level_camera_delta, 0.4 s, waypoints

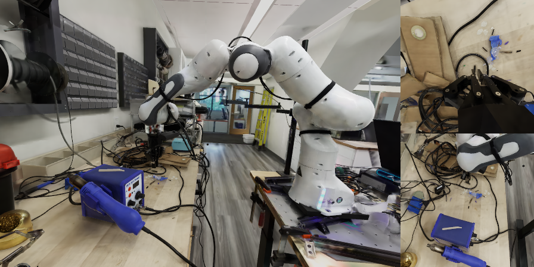R -216 324 774, 2 100 -3, -34 -2 -94, 14. Camera 361, 1 19 98, 100 -5 0

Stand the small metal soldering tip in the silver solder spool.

R494516503502502503499
